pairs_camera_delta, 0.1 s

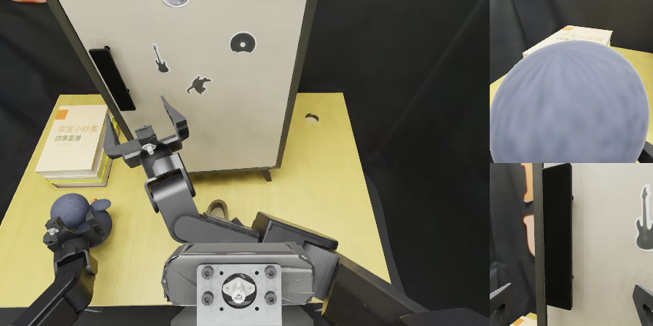R -200 -96 533, -42 -90 15, 89 -38 25, 99. L -451 142 763, -41 -64 65, 91 -36 21, 75. Camera 886, 1 -52 -85

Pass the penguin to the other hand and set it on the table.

R: position x=-11 y=+4 z=-1 rotation rx=-0.2 ry=-0.5 rz=-0.7 grip=+1 | L: position x=-3 y=+7 z=+6 rotation rx=-0.6 ry=-0.6 rz=-0.2 grip=-39
